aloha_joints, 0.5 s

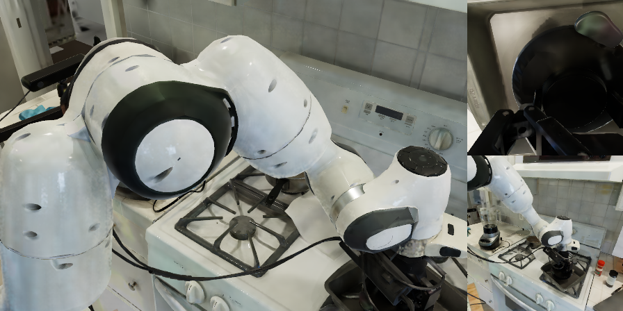R joints 17 12 -25 -130 12 151 -11, 573 -83 91, 16 -1 -99, 10 99 1, 64. Camera 6 -371 827, 44 67 -60, 84 -55 0
[0.297, 0.217, -0.440, -2.265, 0.212, 2.630, -0.191, 0.75]

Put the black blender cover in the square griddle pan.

[0.294, 0.244, -0.433, -2.272, 0.223, 2.687, -0.193, 0.29]
